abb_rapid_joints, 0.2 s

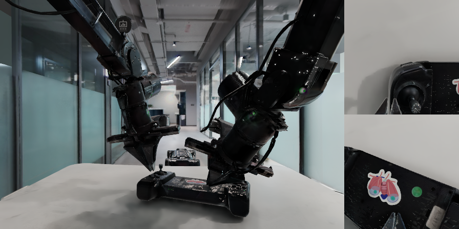R joints 27 116 55 18 -1 30, 409 -63 41, 58 35 -73, 11 -93 -36, 0. L joints -25 134 108 -44 6 -8, 469 61 57, 23 -24 -94, -32 -93 16, 4. Camera -23 7 182, 100 1 -2, 1 -100 0
T_ROB_R: MoveAbsJ [26.9,115.9,54.8,17.7,-0.8,30.3], vmax, fine, tool0;
T_ROB_R: g_MoveTo 0.0;
T_ROB_L: MoveAbsJ [-25.1,134.5,108.4,-43.5,6.0,-7.9], vmax, fine, tool0;
T_ROB_L: g_MoveTo 4.4;

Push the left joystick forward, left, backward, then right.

T_ROB_R: MoveAbsJ [27.0,116.3,54.5,15.4,-0.6,30.3], vmax, fine, tool0;
T_ROB_L: MoveAbsJ [-25.3,132.8,105.8,-40.8,6.1,-8.2], vmax, fine, tool0;
T_ROB_L: g_MoveTo 3.3;
